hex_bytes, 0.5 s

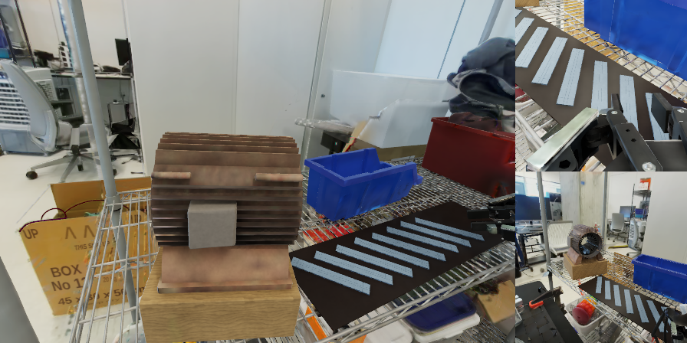R 499 292 456, -82 40 41, 38 -17 91, 36. Camera 365, 3 42 91, 100 -7 0

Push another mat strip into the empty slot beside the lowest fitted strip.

6789616D78057C894B989
